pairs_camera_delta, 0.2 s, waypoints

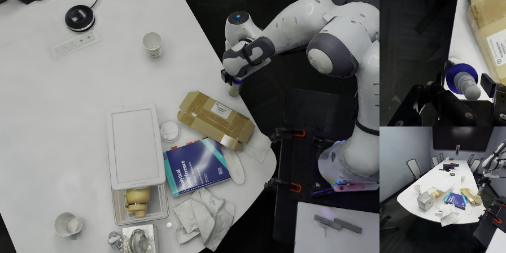R 193 -193 1488, 11 47 88, -84 52 -17, 70. Camera 1483, 0 -31 -95

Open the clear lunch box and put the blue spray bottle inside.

position x=+0 y=+0 z=+0 rotation rx=+0.1 ry=+0.1 rz=+0.0 grip=-4
